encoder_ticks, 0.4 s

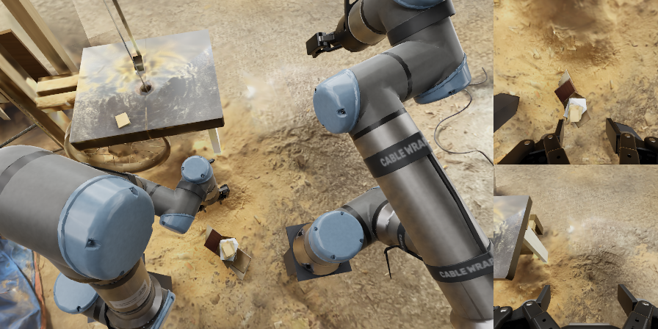R joints -72 -54 -112 -76 83 16, 380 -350 924, 47 1 -88, 0 -100 -1, 87. L joints -122 -108 -146 -18 88 -49, 213 2 441, -3 -2 -100, 29 -96 1, 57. Camera -88 -70 1455, 39 -7 -92, -18 -98 0
1232,1429,769,1179,2988,2232,87,662,823,392,1845,3052,1491,57

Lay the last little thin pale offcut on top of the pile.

1232,1429,769,1179,2988,2232,87,771,1052,573,1416,3047,1601,57
